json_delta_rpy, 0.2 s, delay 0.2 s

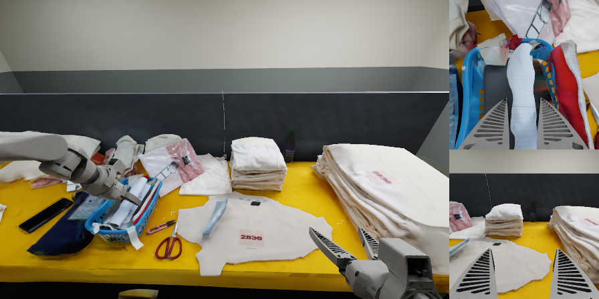R 352 -267 215, 94 -2 -34, -2 -100 0, 119. L 588 419 91, 42 -9 -90, -23 -97 -1, 59. Base. Camera 45 26 651, 87 0 -50, 0 -100 -1

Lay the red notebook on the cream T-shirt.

{"left": {"grip": 0.41}}
